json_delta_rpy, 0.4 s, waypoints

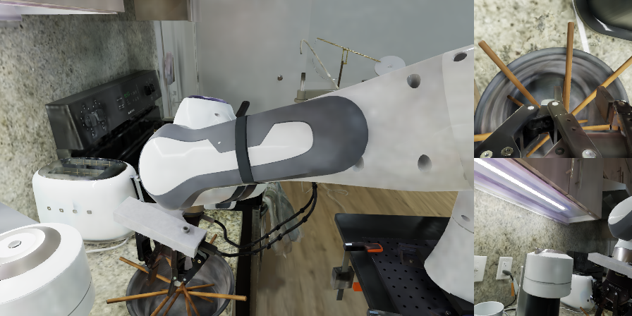R 619 104 62, 27 17 -95, 93 -30 21, 41. Camera 462 489 491, 4 -91 -41, -100 -5 0

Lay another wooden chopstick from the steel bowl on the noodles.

{"arm": {"position": {"x": 11.8, "y": 15.7, "z": -50.3}, "rotation": {"roll": 4.8, "pitch": 0.7, "yaw": -0.4}, "grip": 0.49}}
